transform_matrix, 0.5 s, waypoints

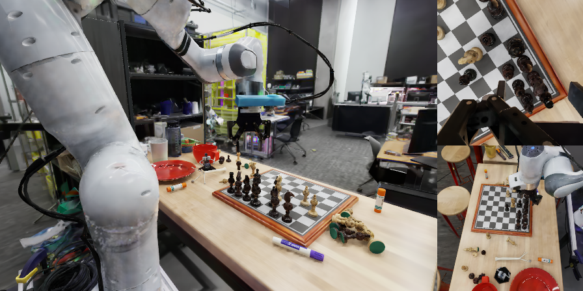R 423 66 199, -7 -11 -99, -83 55 0, 68. Camera -103 -384 399, 64 73 -26, 75 -66 0
matrix: -0.548 -0.834 -0.068 0.423 -0.827 0.552 -0.107 0.066 0.126 -0.003 -0.992 0.199; gripper: 0.068

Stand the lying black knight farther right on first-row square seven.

matrix: -0.554 -0.828 -0.081 0.427 -0.819 0.560 -0.124 0.062 0.148 -0.002 -0.989 0.202
